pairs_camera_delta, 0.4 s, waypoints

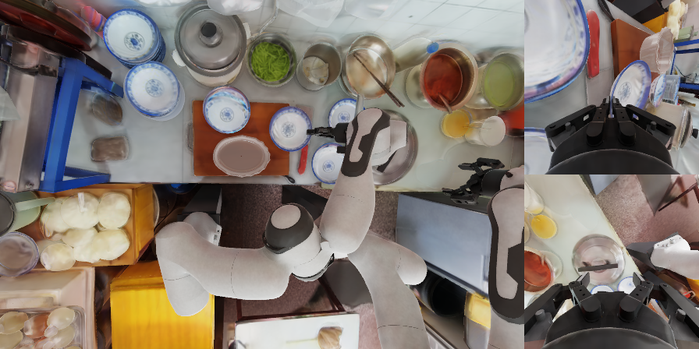R 596 14 716, -14 -9 99, -59 81 -2, 85. L 200 -169 925, -76 -13 63, -64 -1 -77, 4. Camera 969, 14 9 -99

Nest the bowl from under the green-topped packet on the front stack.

R: position x=+0 y=+0 z=+0 rotation rx=+0.2 ry=+0.1 rz=+0.1 | L: position x=-4 y=+3 z=-1 rotation rx=+0.0 ry=+0.7 rz=+0.2 grip=-4
